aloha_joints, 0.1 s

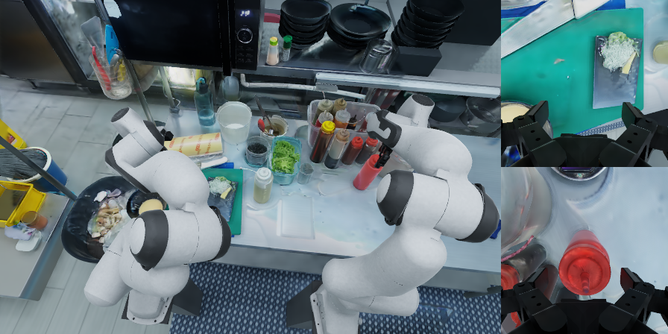R joints -10 7 -7 -120 1 126 48, 535 -509 224, -2 1 -100, -94 35 2, 85. L joints -107 47 117 -149 -59 99 7, 374 321 220, -3 -34 -94, -7 -94 34, 85. Camera -157 -13 1165, 53 3 -85, 10 -99 2
[-1.862, 0.820, 2.049, -2.604, -1.022, 1.729, 0.119, 1.00, -0.177, 0.123, -0.114, -2.101, 0.020, 2.203, 0.836, 1.00]

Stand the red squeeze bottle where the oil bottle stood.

[-1.862, 0.820, 2.049, -2.604, -1.022, 1.729, 0.119, 1.00, -0.178, 0.127, -0.114, -2.143, 0.023, 2.268, 0.829, 1.00]
